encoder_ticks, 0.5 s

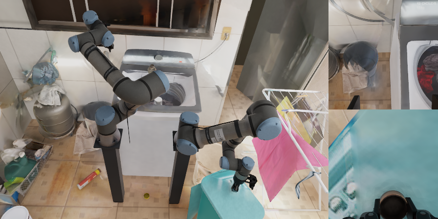R joints -188 -148 -134 12 90 14, -183 -608 589, 0 0 -100, -93 37 0, 35. L joints -44 -53 -110 -87 69 43, 370 306 1273, 49 -1 -87, -1 -100 1, 88. Camera -937 -41 1996, 73 -4 -68, 0 -100 6
-90,358,526,2185,3071,2206,35,1550,1450,793,1062,2836,2532,88

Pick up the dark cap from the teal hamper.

-90,457,491,2123,3071,2206,0,1550,1450,793,1062,2836,2532,88
